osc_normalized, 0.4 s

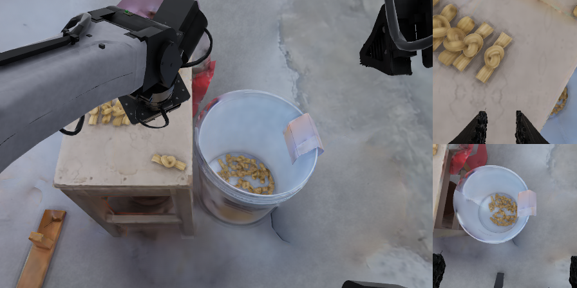R 277 -266 311, 49 3 -87, 3 -100 -1, 94. L 387 41 88, 39 11 -91, 39 -92 6, 24. Camera 54 0 553, 46 -12 -88, -13 -99 7

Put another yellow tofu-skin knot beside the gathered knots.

[0.000, 0.000, 0.000, 0.000, 0.000, 0.000, -1.00, -0.171, -0.070, 0.002, -0.055, 0.087, 0.432, 0.48]
